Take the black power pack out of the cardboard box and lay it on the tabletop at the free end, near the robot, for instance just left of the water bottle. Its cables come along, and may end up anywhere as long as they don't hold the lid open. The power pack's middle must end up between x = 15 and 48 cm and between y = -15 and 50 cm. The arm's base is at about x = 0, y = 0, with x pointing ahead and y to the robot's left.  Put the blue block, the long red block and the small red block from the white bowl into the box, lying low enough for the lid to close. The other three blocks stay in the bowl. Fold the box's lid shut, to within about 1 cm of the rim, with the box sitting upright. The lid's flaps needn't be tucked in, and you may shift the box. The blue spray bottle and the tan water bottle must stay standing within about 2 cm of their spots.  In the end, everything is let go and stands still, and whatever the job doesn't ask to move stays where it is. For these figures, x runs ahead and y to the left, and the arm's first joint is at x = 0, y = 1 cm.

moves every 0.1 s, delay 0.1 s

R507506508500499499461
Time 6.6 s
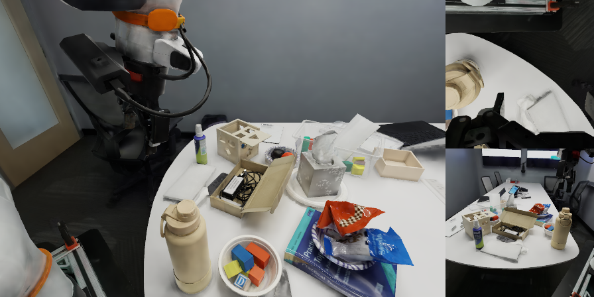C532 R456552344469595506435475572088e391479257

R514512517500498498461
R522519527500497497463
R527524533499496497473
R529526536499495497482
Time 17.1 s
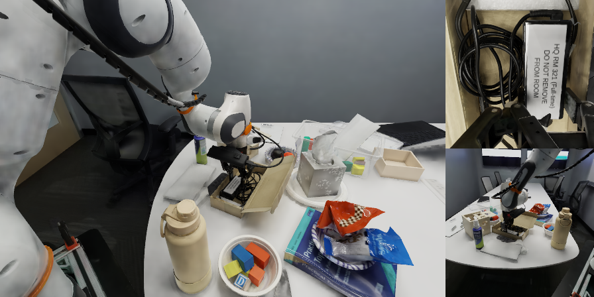C532 R510636411500600500415501552046e458495339

R500498495498509502490
R500496496496507504490
R500495496494505505490
R500494497493504506490
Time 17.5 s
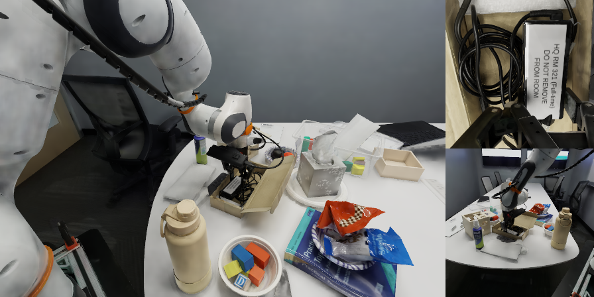C532 R510636411500600499418500557046e458495339

R500492498493503506490
R500491498493503506490
R500490499493503506490
R501487499493503505490
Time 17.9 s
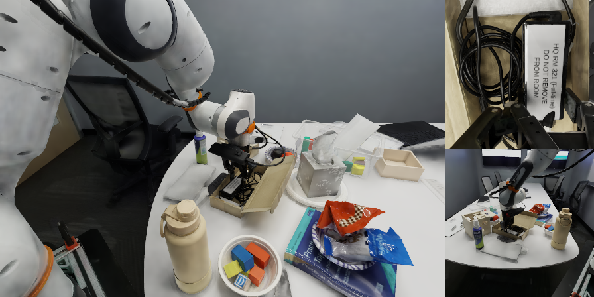C532 R510636410495600493419500558046e459497340

R501484499494502504490
R501477500496502503490
R500469500497502502490
R500470500498502502490
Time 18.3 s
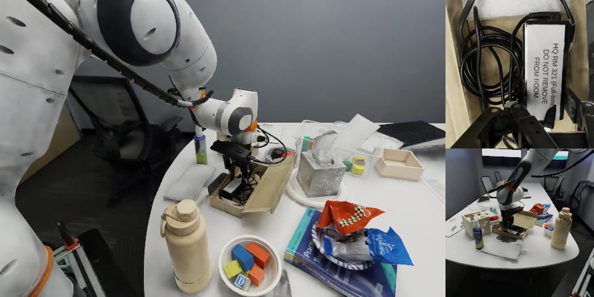C532 R511636410493599489419500558046e459498341

R500471501
R500473500
R499474500
R499475500
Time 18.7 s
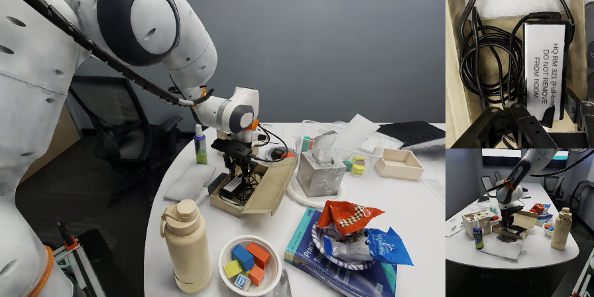C532 R511635410492599488419500559046e459498341

R499475501
R499476500
R498481500
R498489500
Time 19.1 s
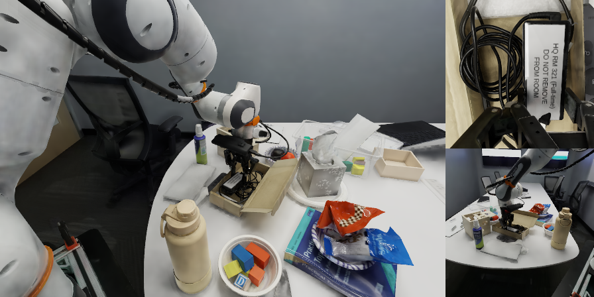C532 R511629410491599488420500560046e458496340

R498497499
R497504499
R497506498
R498506499
